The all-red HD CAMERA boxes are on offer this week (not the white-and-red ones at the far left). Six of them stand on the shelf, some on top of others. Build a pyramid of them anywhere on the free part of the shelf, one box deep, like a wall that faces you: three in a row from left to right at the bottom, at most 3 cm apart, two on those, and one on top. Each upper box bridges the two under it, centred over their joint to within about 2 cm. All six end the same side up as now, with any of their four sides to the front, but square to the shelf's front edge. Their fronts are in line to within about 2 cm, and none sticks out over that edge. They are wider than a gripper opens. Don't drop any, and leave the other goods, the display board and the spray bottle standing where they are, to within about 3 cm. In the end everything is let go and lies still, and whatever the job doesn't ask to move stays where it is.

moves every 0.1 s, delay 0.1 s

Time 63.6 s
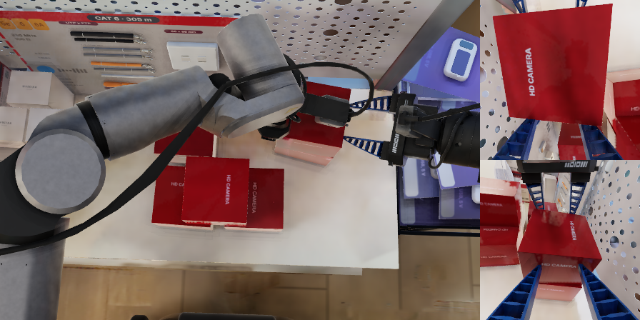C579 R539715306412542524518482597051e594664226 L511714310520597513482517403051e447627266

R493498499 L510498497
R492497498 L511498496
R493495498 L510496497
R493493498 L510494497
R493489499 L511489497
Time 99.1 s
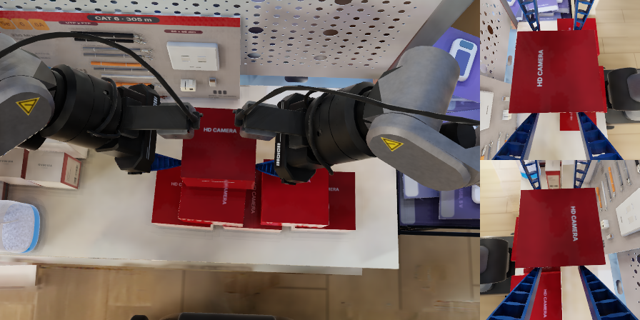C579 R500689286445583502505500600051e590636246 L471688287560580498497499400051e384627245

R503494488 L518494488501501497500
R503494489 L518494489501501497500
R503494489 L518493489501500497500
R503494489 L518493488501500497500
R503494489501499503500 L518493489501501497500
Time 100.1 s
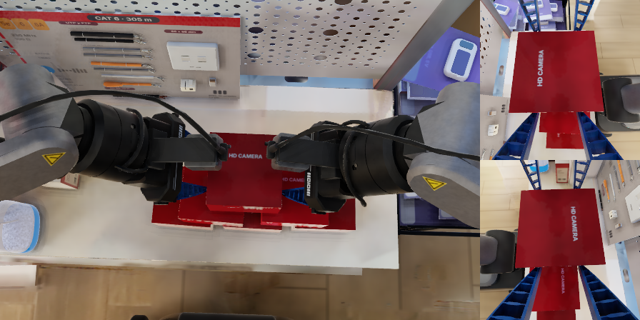C579 R509688277445583502504500600051e599632236 L481688277561579498498500400051e384626245

R499496493500499502500 L514495493500500496500
R499496493 L514495493501500497500
R498496493 L513495494
R497496494 L513494494501501497500
R497496495 L512494495501501497500
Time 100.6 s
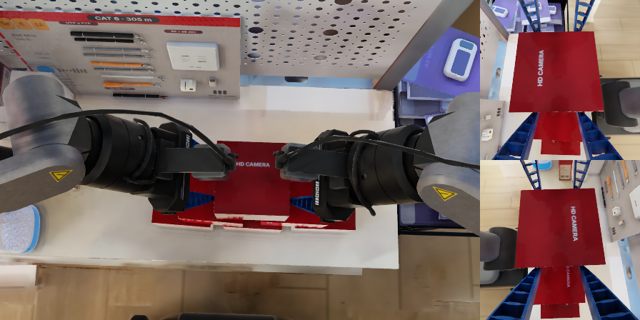C579 R512688274445583502504500600051e601631233 L484688274562578499498500400051e384627245

R496497496 L511496497501501497500
R495499498 L510497498
R494500498 L509498499
R493500498 L509498498
R493500498 L509498498
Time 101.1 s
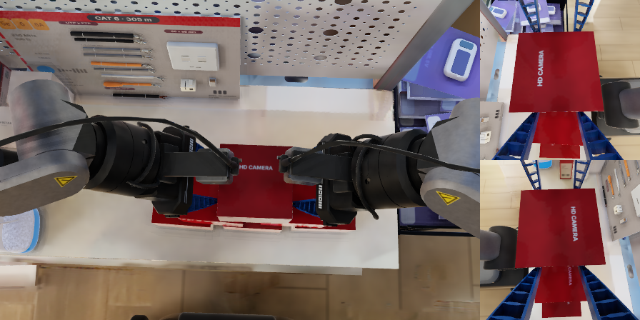C579 R513690273445583502504500600051e602631231 L485689274562578499498500400051e385628245

R493500498 L508498498
R493500498 L508499498
R493500498 L509499498
R493499498 L508498498
R493499498 L508497498
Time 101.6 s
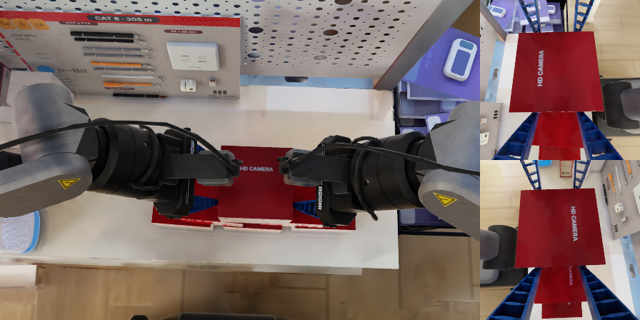C579 R513691273445583502504500600051e602632231 L485691273562578499498500400051e385629245

R493499499 L508498499
R493500499 L508499499
R492500499 L508499499
R492499499 L507497499
R492498499 L507496499
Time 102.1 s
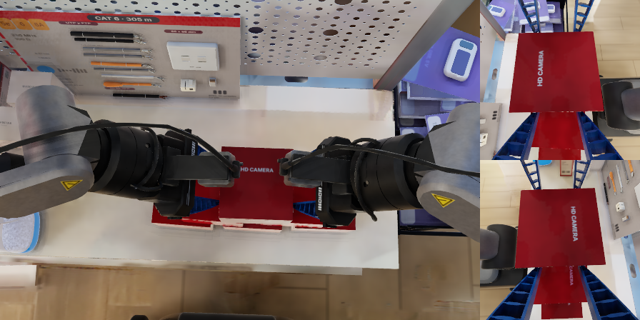C579 R513693273445583502504500600051e603632230 L485692273563578499498500400051e385629245

R492497499 L507496499
R492497499 L507496499
R492497499 L507496499
R492497499 L507496499
R492497499 L507496499
R492497499 L507496499
R498498499 L502497499
R504499499 L497499500
R506498499 L494497500
R508497500 L492496501
R506490501 L494489500
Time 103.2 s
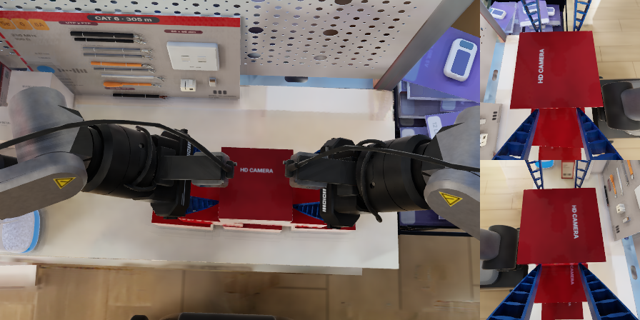C579 R514692272443582502503500600051e604632229 L484692273564577499497500400051e383629244

R505484501 L496484500
R505479502 L497478501
R506477502 L496475501
R520473502 L481472502
R534471501 L467470502
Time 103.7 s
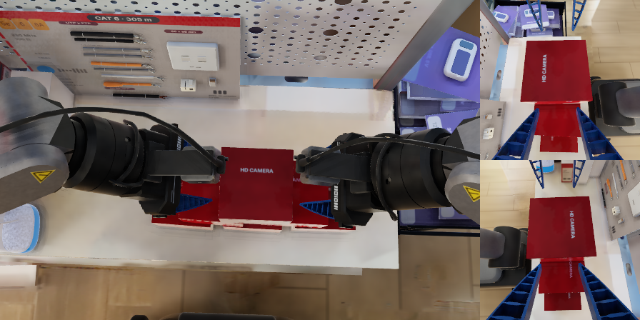C579 R516685272443582501503501600051e605628227 L482685273564577498498500400051e382625242

R526483502 L476482503
R509495502 L493494502e497502495
Le500505501
hold
hold
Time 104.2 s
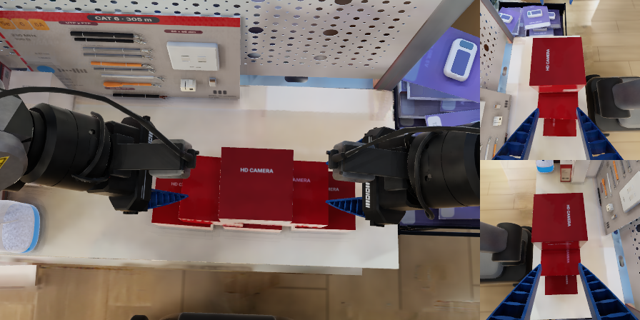C579 R525678272443582502503500600051e607622222 L473677274564576499497500400051e378622236

hold
hold
hold
hold
hold
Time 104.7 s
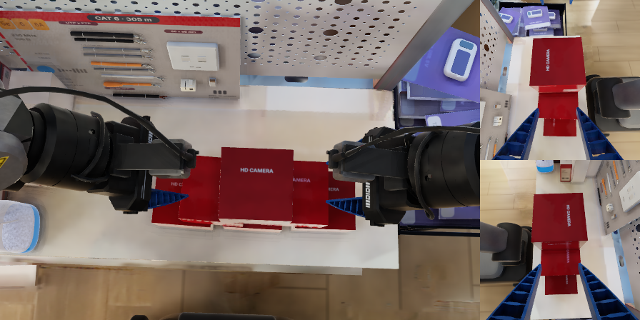C579 R525678272443582502503500600051e607622222 L473677274564576499497500400051e378622236

hold
hold
hold
hold
hold
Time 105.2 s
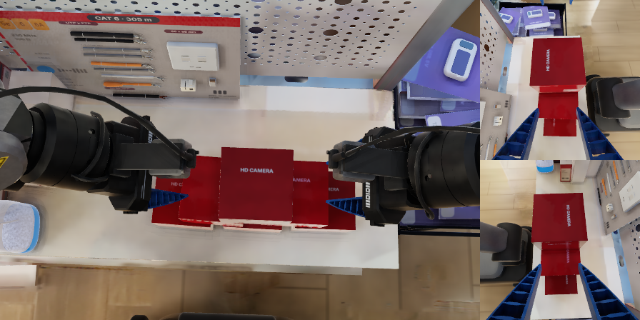C579 R525678272443582502503500600051e607622222 L473677274564576499497500400051e378622236

hold
hold
hold
hold
hold
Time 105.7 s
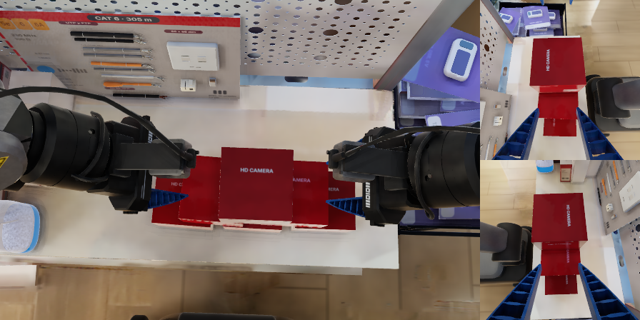C579 R525678272443582502503500600051e607622222 L473677274564576499497500400051e378622236

done
